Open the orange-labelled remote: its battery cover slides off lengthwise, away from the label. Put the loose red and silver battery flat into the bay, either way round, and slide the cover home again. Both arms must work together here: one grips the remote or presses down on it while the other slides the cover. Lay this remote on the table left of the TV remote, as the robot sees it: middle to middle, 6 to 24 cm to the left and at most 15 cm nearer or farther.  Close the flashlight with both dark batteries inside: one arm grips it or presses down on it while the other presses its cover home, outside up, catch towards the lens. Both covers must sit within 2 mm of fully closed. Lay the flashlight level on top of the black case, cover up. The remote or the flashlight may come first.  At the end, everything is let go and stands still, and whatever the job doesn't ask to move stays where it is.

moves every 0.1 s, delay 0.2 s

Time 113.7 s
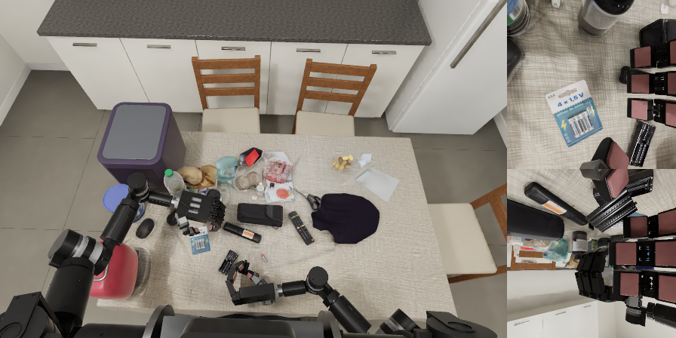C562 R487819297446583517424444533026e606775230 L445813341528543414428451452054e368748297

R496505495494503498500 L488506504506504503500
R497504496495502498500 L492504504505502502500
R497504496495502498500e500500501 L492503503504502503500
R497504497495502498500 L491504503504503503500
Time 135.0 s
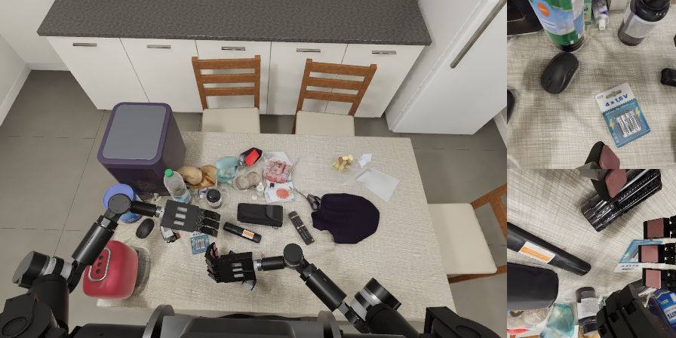C562 R474831309459587472423485562071e588768253 L426812338518568429437452439115e345752282

R499501501499500500500 L498500500
L498500501
R499500501 L497499501500499500500
R499500501499499500500e501498507 L497499501
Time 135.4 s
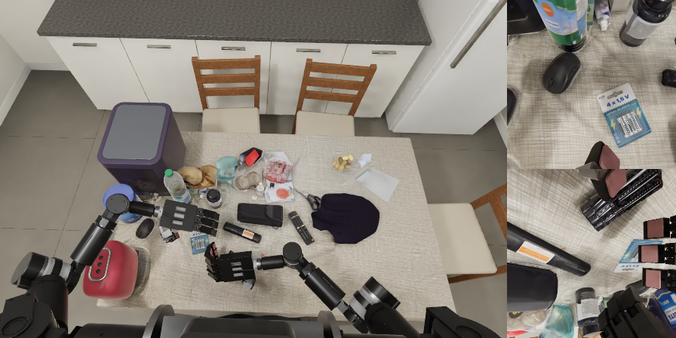C562 R474831310459587471423485562071e587768254 L426812338520567429437453438115e344752281

R499500500e501498508 L498499500500499499500
R499501501 L498499500
R499501501 L498500500
R499501501499499501500 L498500501
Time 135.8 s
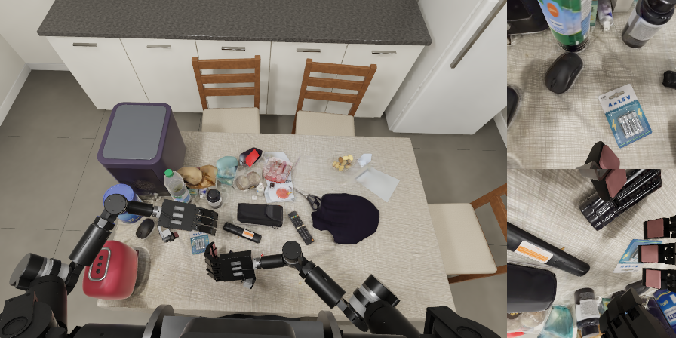C562 R473831310460586470423485562071e587767256 L424812338521567429438453437115e343752280

R498501501 L497499501500499500500
R498500501 L498499501
R499500501 L499500500
hold
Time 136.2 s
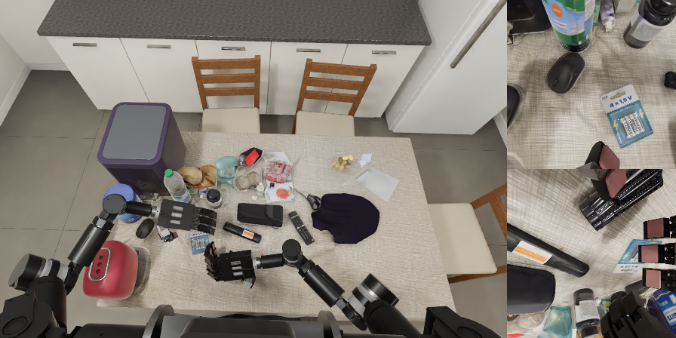C562 R473832310459586470423485562071e587767256 L424812338522567429438453437115e343752280

hold
hold
hold
hold
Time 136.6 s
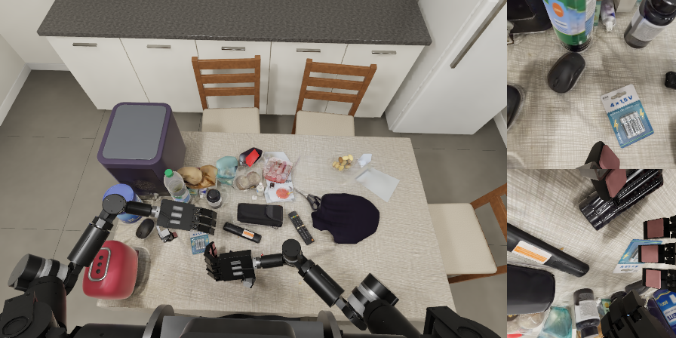C562 R473832311459586469423485562071e586767257 L423812338522567429438453437115e343752280

hold
hold
hold
R500503500499500500492
